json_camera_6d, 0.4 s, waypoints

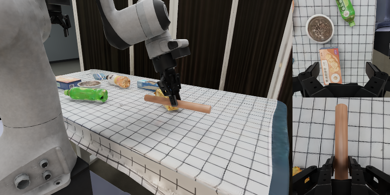R 100 7 602, 30 94 14, -53 28 -80, 25. L -438 -304 865, 2 94 33, -60 27 -76, 85. Camera 310, 0 -94 -35
{"right": {"position": [0.100, 0.007, 0.602], "rotation": [0.794, -0.169, -0.584, -0.528, 0.283, -0.800], "gripper": 0.025}, "left": {"position": [-0.438, -0.304, 0.865], "rotation": [0.803, 0.182, -0.567, -0.595, 0.275, -0.755], "gripper": 0.085}}

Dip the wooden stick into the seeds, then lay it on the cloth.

{"right": {"position": [0.098, 0.055, 0.621], "rotation": [0.778, -0.129, -0.615, -0.565, 0.285, -0.774], "gripper": 0.000}, "left": {"position": [-0.438, -0.304, 0.865], "rotation": [0.803, 0.182, -0.567, -0.595, 0.274, -0.755], "gripper": 0.085}}
